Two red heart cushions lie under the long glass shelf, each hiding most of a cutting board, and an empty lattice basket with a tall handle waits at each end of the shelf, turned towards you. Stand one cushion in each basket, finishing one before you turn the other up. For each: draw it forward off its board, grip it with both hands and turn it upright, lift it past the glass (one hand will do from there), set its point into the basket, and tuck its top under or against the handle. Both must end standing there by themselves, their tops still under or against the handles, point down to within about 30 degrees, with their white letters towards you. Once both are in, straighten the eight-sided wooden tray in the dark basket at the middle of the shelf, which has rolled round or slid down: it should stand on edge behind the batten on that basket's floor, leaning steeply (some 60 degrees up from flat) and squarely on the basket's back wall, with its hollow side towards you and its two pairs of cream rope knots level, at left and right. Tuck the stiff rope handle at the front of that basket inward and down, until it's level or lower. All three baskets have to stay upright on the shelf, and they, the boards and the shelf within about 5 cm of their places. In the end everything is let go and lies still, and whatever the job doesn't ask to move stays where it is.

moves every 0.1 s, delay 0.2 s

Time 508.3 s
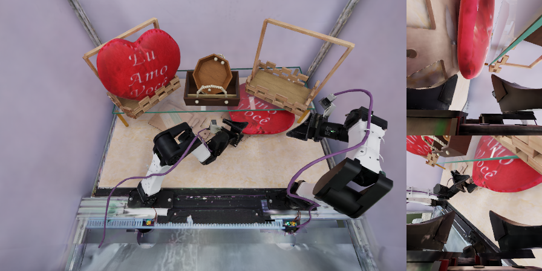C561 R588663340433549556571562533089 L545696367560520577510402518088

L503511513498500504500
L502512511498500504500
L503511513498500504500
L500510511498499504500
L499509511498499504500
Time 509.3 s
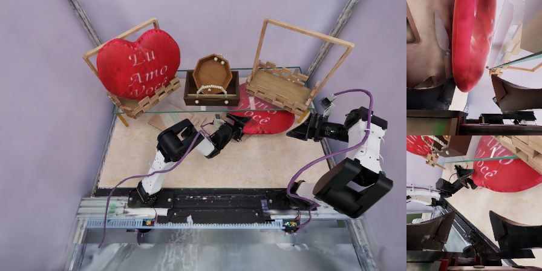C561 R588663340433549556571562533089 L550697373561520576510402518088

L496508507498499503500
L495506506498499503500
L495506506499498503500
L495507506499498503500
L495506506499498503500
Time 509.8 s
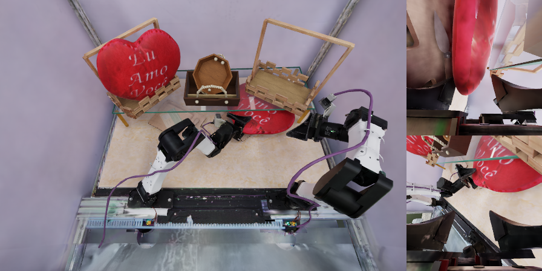C561 R588663340433549556571562533089 L550698374562521576511402518088

L496506505499499503500
L496506503
L497506501
L497506501
L497506501
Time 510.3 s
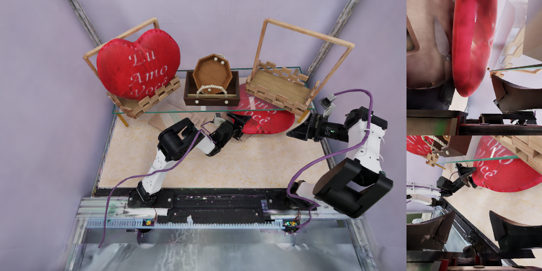C561 R588663340433549556571562533089 L550698376561521576512402518088

L498506500
L498505500
L498505500
L498505500
L498505500
L498505500
L498505500
L498505500
L498505500
L499501500499499501460
L500497500499499501460
L501491499500499500470
L504481497501500496489
L500480493501500497489
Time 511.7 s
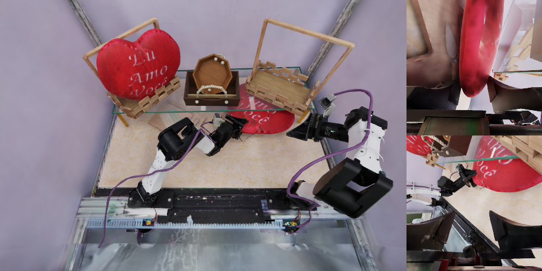C561 R588663340433549556571562533089 L549701376559526576516403520060

L497479488500500497489
L493479483
L491481480500500497490
L494481482500501496490
L498483482500501496490
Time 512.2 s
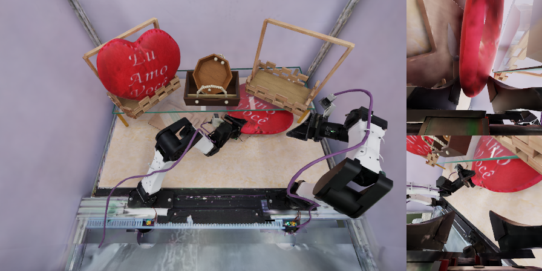C561 R588663340433549556571562533089 L547700375558528576518404522060

L500485482500501496490
L500486481500501496490
L500487481500501496490
L500489481500502496490
L501491482500502496490
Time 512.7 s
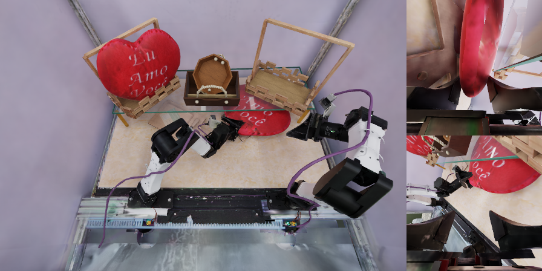C561 R588663340433549556571562533089 L543700373557529577519404523059

L502492483500502496490
L504491484500502496490
L505491485500502496490
L505491486500502496490
L505491486500502496490
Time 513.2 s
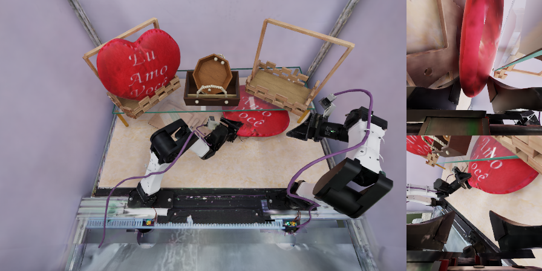C561 R588663340433549556571562533089 L542700371557529577518404522059

L505491486500502496490
L505491488500502496490
L505492491499502496490
L506492493500503496490
L506493496500503496490
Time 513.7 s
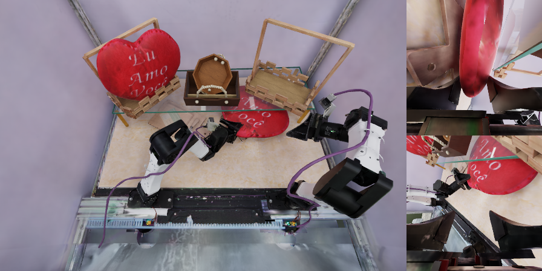C561 R588663340433549556571562533089 L541700370556529578518404523059

L506493497500503497490
L506493497500503497490
L506493497501503498490
L505493498501503498490
L505494498501502498490
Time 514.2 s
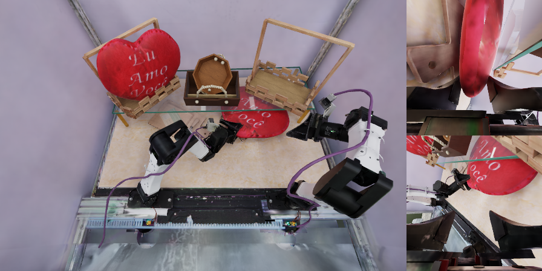C561 R588663340433549556571562533089 L541700369556529578517404523059

L504494499
L502494501
L502494502
L500494504
L499494504
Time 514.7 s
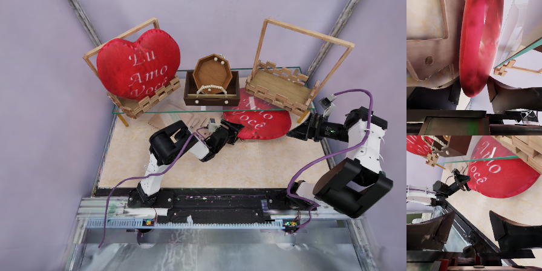C561 R588663340433549556571562533089 L542700367559529575517404524059

L499494505
L499494504
L499494504
L499494504
L499494504
L500496502501499498530
L500498501501499499530
L500500500501499499525
L499504499
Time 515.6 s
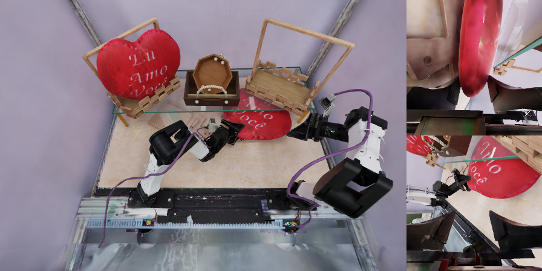C561 R588663340433549556571562533089 L543699367559528575516404523075

L498505500501504500500
L497508501501510500500
L496511500501515501500
L494516501501517502500
L495519504501513504500
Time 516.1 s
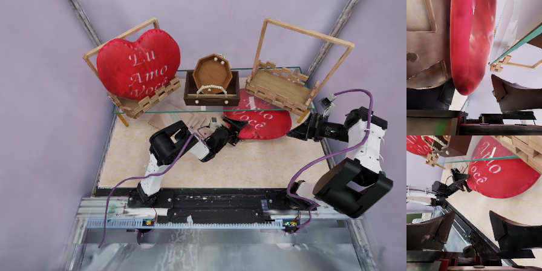C561 R588663340433549556571562533089 L545696366565524572513403520088

L499519505500509504500
L501520504500506504500
L503518507500504504500
L503517511500502504500
L501518513500501504500
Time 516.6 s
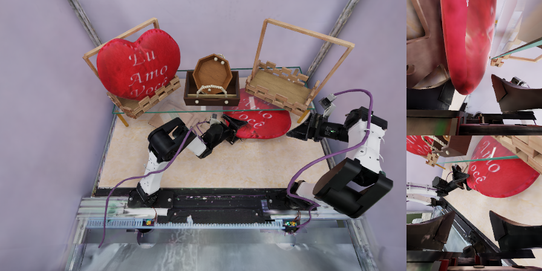C561 R588663340433549556571562533089 L545696366574523564514403518088

L499516513499500504500
L497514512499499504500
L496515511499499505500
L496515510499499505500
L495515510499498504500
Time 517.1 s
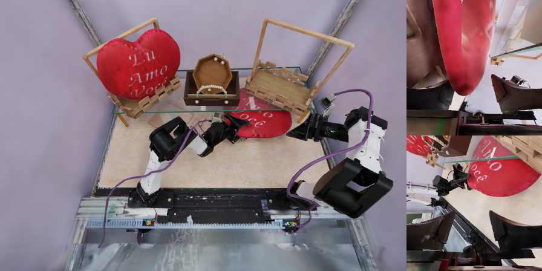C561 R588663340433549556571562533089 L546696367576522561514402517088

L495514511500498504500
L495514511500498504500
L495514510500498504500
L496513509499498504500
L497512506499499503500
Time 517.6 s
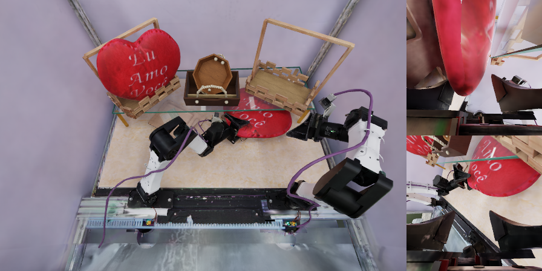C561 R588663340433549556571562533089 L546696368576522561515403517088

L498510502499499503500
L499509499
L499507498
L499504498
L500502498
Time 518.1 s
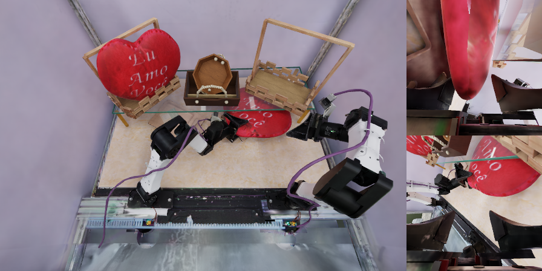C561 R588663340433549556571562533089 L546698370575524562517403517088

L500502498
L500502498
L500501498
L500501498
L501501497
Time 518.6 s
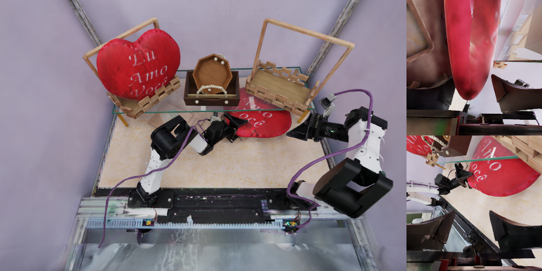C561 R588663340433549556571562533089 L545699370574524563518403517088

L501501497
L500501498
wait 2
L500501498
L500503498
L500506499
L501505501
L502505503
L504501506
L506500507
L508500509
L508500509
L507500509
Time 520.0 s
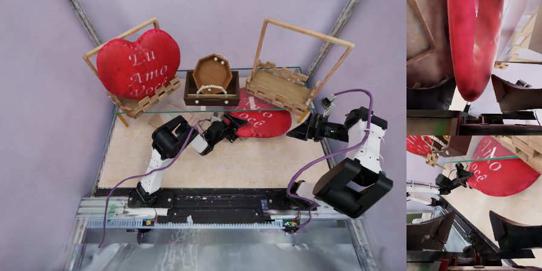C561 R588663340433549556571562533089 L546700371574525563518403517088

L505501508
L504501507
L503501507
L503501507
L503501507
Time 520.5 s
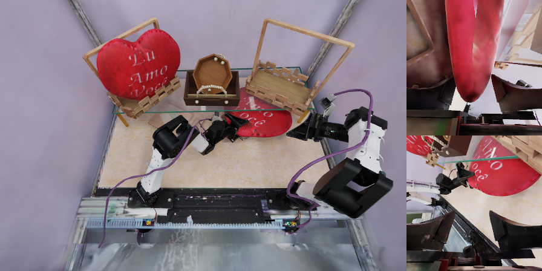C561 R588663340433549556571562533089 L547700371574525562518403517088

L502501506
L500501505
L498501504
L498501503
L498501503
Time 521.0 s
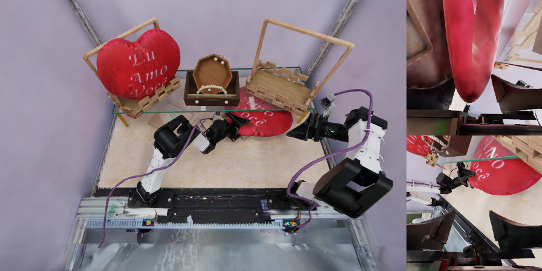C561 R588663340433549556571562533089 L548700372575524562518403517088

L497501503
L498501503
L498501503
L498501502
L498501502
L498501502
L498501502
L498501502
L499499501499499500460
L500497500499499500460
L499484494502498497460
L497478486504498496465
L494471475506495494465
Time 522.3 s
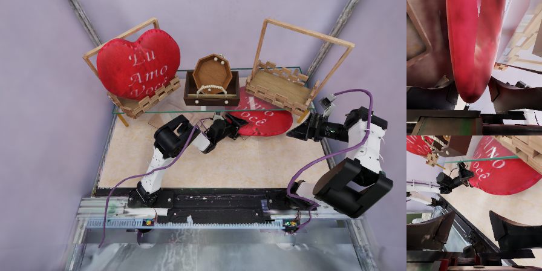C561 R588663340433549556571562533089 L549700372575524562517403517066

L492464465507493492465
L490464454507492492490
L491466448506493492490
L493468451505495491490
R500506501497501504500 L491469451504496491490
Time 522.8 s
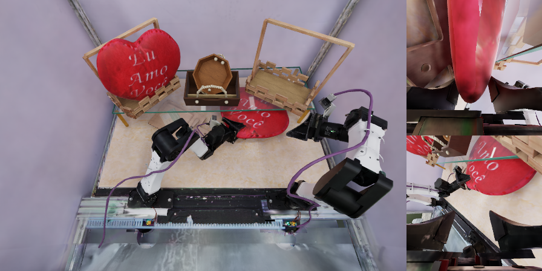C561 R588663340433549556571562533089 L544699366568523570516403517065

R499513503493502509500 L488471451503496491490
R498518504491503512500 L487471452503496491490
R497523505488504515500 L485472451503496491490
R497522506489505516500 L484473451503496490490
R497518506490505515500 L483473454502496490490
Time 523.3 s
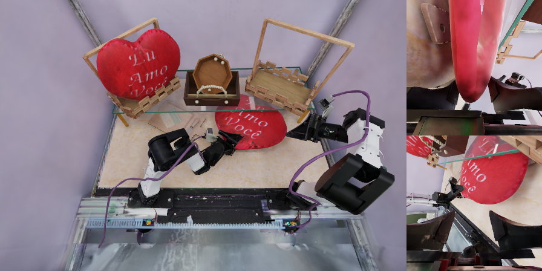C561 R587667340430548553568568528089 L539698351562522575515403517064

R497518507491505516500 L481475454502496491490
R498518507490505517500 L479477455501496492490
R498518507491505516500 L478478458501496492490
R498519507490505517500 L476484460501496493490
R498519506490506517500 L474489462501496493490
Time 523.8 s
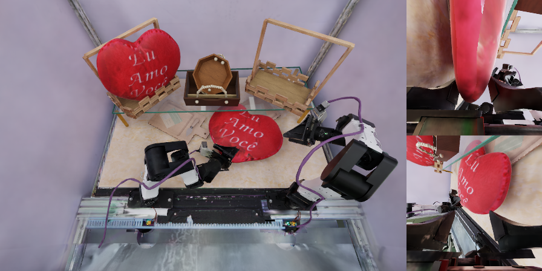C561 R587675342425543551557581515089 L532698335557523579515403517064

R498517506490506516500 L475492466501496494490
R497522507489507518500 L474495468501497494490
R497526508488507520500 L473499469501497495490
R495535510488506519500 L480495478501497494490
R494540512489505517500 L486493487501498494490
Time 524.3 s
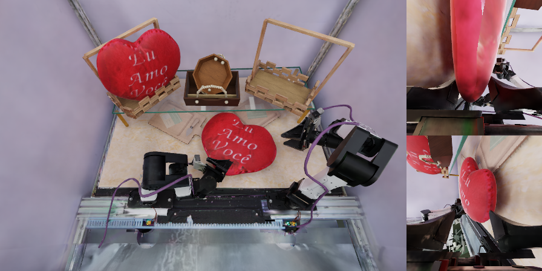C561 R586684343421536549542591500089 L523701322554523581517403517064

R493536512493504513500 L492491494500499494490
R489529513497503509500 L494490496500499494490
R485525513500502506500 L494490496500500495490
R480515513501501504500 L494490496500500495490
R479508513502501503500 L496490496500500495490
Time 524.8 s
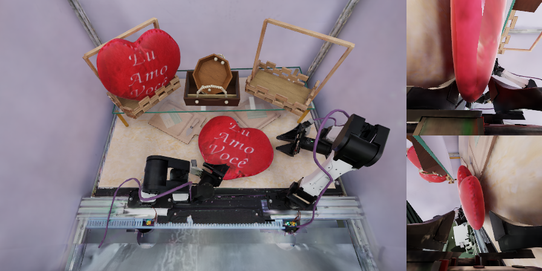C561 R584699346418529549526596486089 L520702318553522582516403517064

R486501512502502503500 L500489496500501495490
R488496513504502502500 L502489498500501496490
R491493514505502501500 L504490498500501496490
R488493511504501501500 L504492499500501496490
R490493508503501501500 L503497499
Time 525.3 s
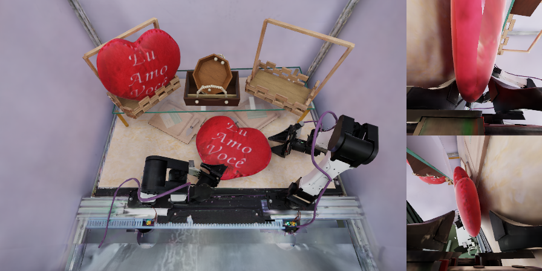C561 R576704348417528549523596483089 L518701318552522582514402517064

R493494508503501501500 L502500499
R494495507503501500500 L501502499
R492496506503500500500 L501503499
R490497505 L500504499
R490497505 L500504499
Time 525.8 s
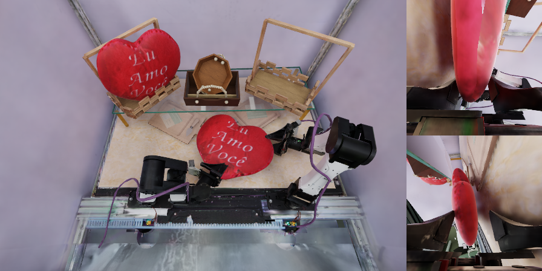C561 R573703350417526549521596484089 L519698318553519582510402517064

R493497505503501498500 L500504499
R497498505502501498500 L500504499
R500499505502502498500 L501503499
R501499505502502497500 L501502499
R501499504502501497500
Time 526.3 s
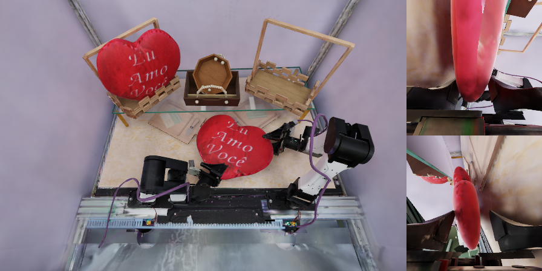C561 R570703350416525549520597484089 L519699318553520582510402516064

R501500503502501497500
hold
hold
hold
hold
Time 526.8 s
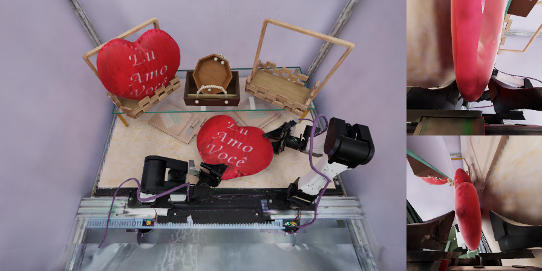C561 R570702351417526550521597486089 L519699318553520582511402517064

hold
hold
R492499500500501501500
R486498501
R484497502
R488495508501503500500
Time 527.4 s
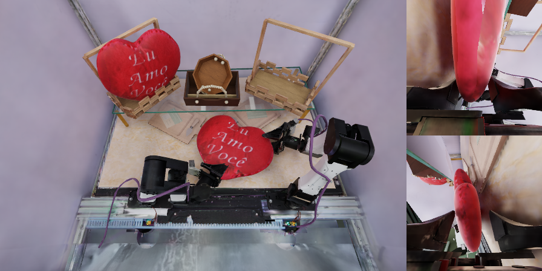C561 R569703350417526550522596485089 L519699318554520582511402517064

R492494511502504499500
R493495509502504499500
R493496508502504499500
R494496508502503500500
R494497507501503500500
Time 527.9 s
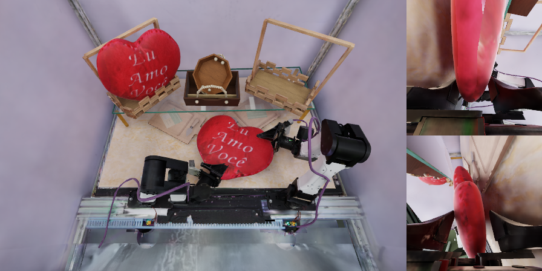C561 R563702351418526550521596485089 L519699318554520582511402517064

R494497507501503500500
R497499505
R498500504
R500501503
R500501502
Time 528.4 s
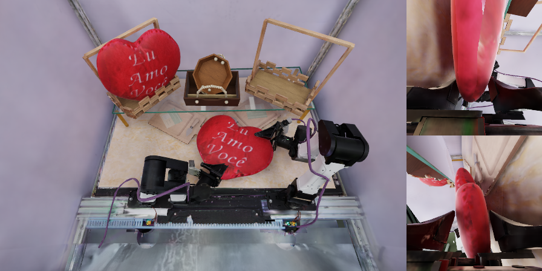C561 R560701352419526553521597486089 L519699318553520582511402516064

R500502501
R500502501
R500502501
R500502501
R500503500
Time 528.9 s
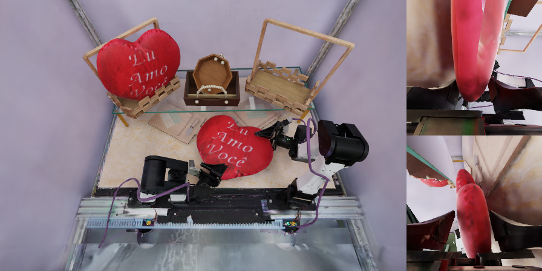C561 R561700353419525554521597486089 L519699318553520582511402516064

R500503500
R500502500
hold
hold
hold
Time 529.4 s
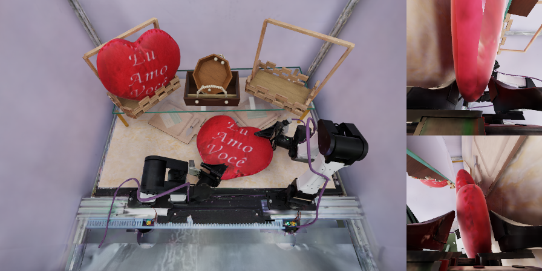C561 R561701353420526554521597485089 L519700318553520582512402516064

R500500500500500500460 L501499500499503503526
R500500500500500500460 L501499500498506505526
R500500500500500500460 L495499490497509508524
R499498499500499501465 L487501481497510510500
R499500499500499501465 L476510480495513517500
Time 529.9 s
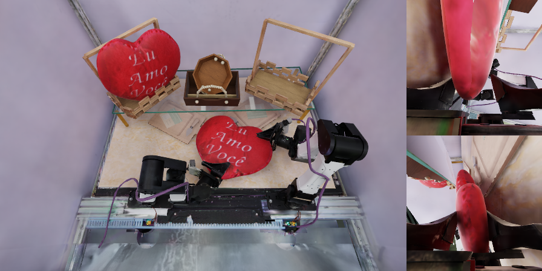C561 R561702353420527554522596485066 L520698316557520580511402517087

R500503499501499501465 L469516480494516522500
R500504499 L473520488495512520500
R500504500503499501490 L478526494497507518500
R500500501506498499490 L483532500498502516500
R500498501506499499490 L484532502499500515500
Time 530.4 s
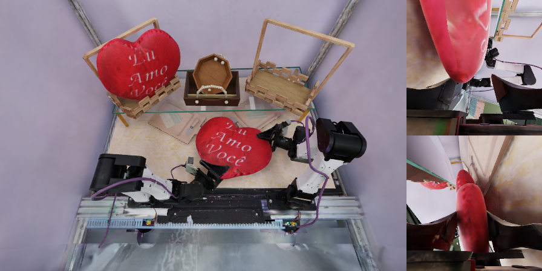C561 R560703352420527553520596480066 L517691309568527568519404519089

R500498500504499500490 L485525504499500512500
R500498500 L486521505500499510500
L478516507497505512500
R500498498 L473510507494512514500
R500498498 L472501511492517512500
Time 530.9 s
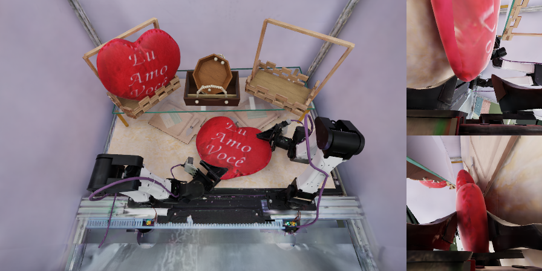C561 R560704353420526554521597485066 L514697309566535567530407520089

R500498498 L476498509491521510500
R500498499 L478511504491525512500
L480517501492527511500
L483513498493530506500
L487505497495531500500
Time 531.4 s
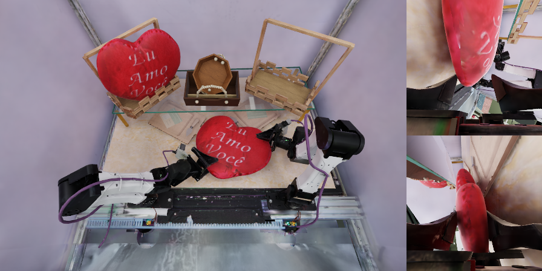C561 R560703353420525554521597485066 L503696320568546557540412524089

L490496499497533494500
L493490501499534491500
L497484507502536486500
L499480512505538483500
L501481514506539482500
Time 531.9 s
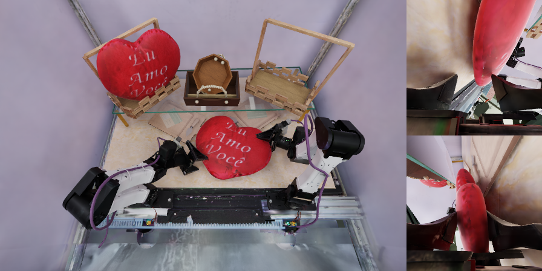C561 R560703353419525554520597486066 L492704326575557534550418526089

L501481515507539481500
L501483513507537481500
L500487511506534481500
L507490506504527483500
L514490502502520486500
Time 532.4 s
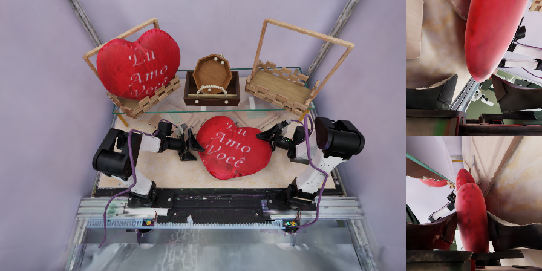C561 R560703353419525553520597486066 L490703336589545503545411508089

L515488497501513489500
L518490496500509492500
L519491497499506494500
L520491500499504494500
L518491503499503495500
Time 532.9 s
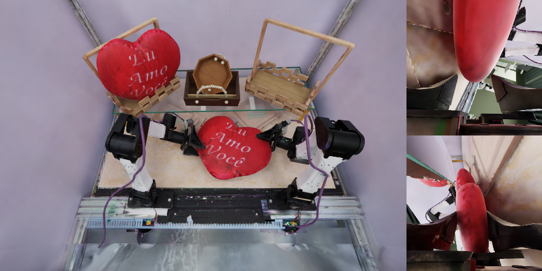C561 R560703353419525553520597486065 L493703339592537488537407498088

L517492504499502495500
L516492504499502496500
L516492505499502496500
L516493505499502497500
L513493505500501497500
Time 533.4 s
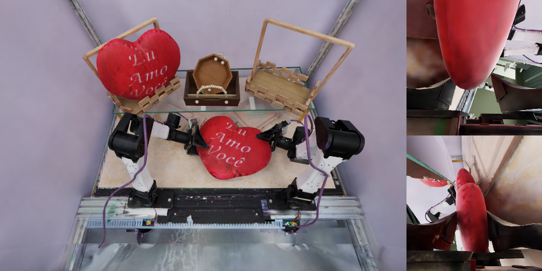C561 R560703353419525553520597486065 L497702339593535486535406498088

L510493505500501497500
L508493505
L507494504
L506494503
L506494503501502498500
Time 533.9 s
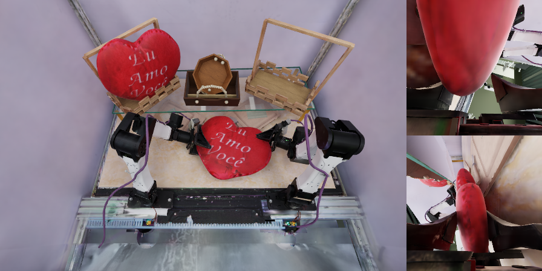C561 R560703353419525553520597486065 L499702339593534485534406499088

L505494503
L504495503
L502497500
L501498498
L500498498
